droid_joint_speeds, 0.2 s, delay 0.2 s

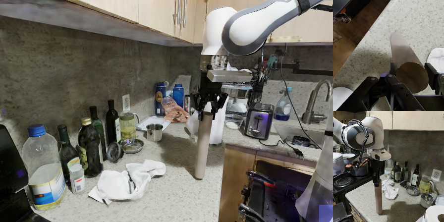R joints 2 -27 -2 -152 -1 126 42, 387 3 277, 1 0 -100, 66 75 1, 47. Camera 221 561 486, 49 -81 -32, -85 -53 2

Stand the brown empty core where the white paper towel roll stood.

[-0.09, 0.11, -0.14, 0.12, -0.05, 0.00, -0.19, 0.93]
